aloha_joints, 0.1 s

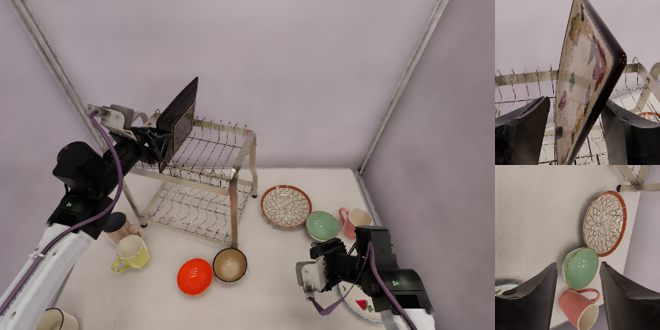R joints 0 53 60 -62 -37 -100, 233 -231 236, 47 60 -65, 74 14 66, 41. L joints -14 81 88 6 11 -2, 436 170 487, 90 -40 18, -41 -91 -1, 49. Camera -51 -56 877, 69 1 -72, 1 -100 0
[-0.248, 1.413, 1.535, 0.104, 0.188, -0.041, 0.57, 0.006, 0.916, 1.039, -1.080, -0.637, -1.741, 0.47]

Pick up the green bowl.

[-0.273, 1.284, 1.387, 0.001, 0.184, -0.030, 0.58, -0.051, 1.128, 0.961, -0.806, -0.489, -1.582, 0.47]
